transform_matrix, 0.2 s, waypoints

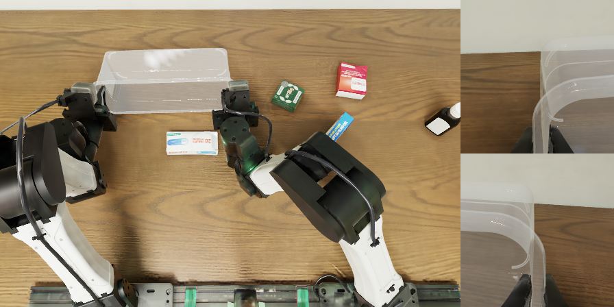R 464 27 85, 99 9 -15, 9 -100 1, 8. L 458 337 84, 99 -6 -15, -6 -100 1, 6. Camera 61 34 787, 33 0 -95, 0 -100 0
right matrix: 0.146 0.089 0.985 0.464 0.028 -0.996 0.086 0.027 0.989 0.015 -0.148 0.085; gripper: 0.008
left matrix: 0.150 -0.060 0.987 0.458 -0.001 -0.998 -0.061 0.337 0.989 0.008 -0.150 0.084; gripper: 0.006

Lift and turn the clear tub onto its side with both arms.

right matrix: 0.143 0.094 0.985 0.465 0.018 -0.996 0.092 0.028 0.990 0.005 -0.144 0.087; gripper: 0.042
left matrix: 0.154 -0.055 0.986 0.458 -0.010 -0.998 -0.054 0.338 0.988 -0.002 -0.155 0.082; gripper: 0.042
